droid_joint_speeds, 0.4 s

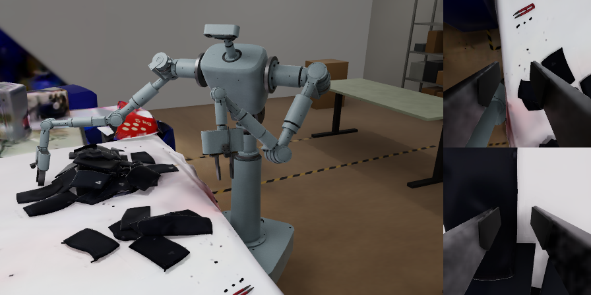R joints 157 -48 -41 -36 5 76 -30, 538 -934 43, 20 -12 -97, -53 -85 0, 46. L joints -159 -103 142 -104 -8 136 -99, 599 160 311, 18 16 -97, 68 -74 0, 44. Base. Head 0 66. Camera 1817 714 912, -85 -40 -34, -42 91 0

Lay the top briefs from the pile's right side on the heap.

[-0.01, 0.03, -0.13, 0.11, 0.13, -0.08, 0.05, 0.49, 0.00, 0.00, 0.00, 0.00, 0.00, 0.00, 0.00, 0.50, 0.000, 0.000, 0.003, 0.00, 0.00]
